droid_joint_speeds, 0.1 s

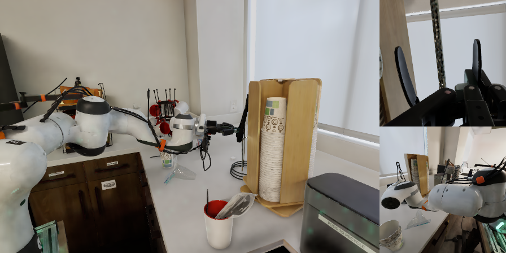R joints 53 86 -76 -67 -18 149 109, 891 78 217, 71 -70 -11, 71 70 11, 7. Camera 138 -563 501, 56 79 -25, 81 -59 -5

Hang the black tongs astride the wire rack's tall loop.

[-0.02, -0.04, 0.05, 0.01, -0.10, -0.02, 0.05, 1.00]
